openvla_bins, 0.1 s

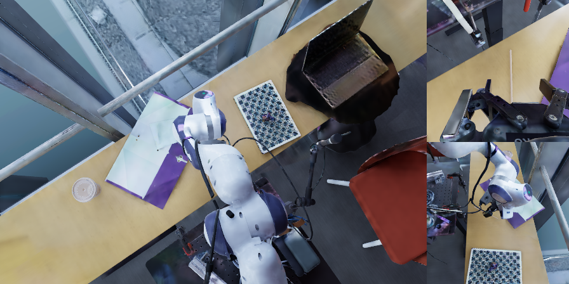R -23 78 1342, 2 72 69, -100 3 -1, 87. Camera 1430, 1 -15 -99

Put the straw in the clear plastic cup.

128 128 128 128 128 128 254
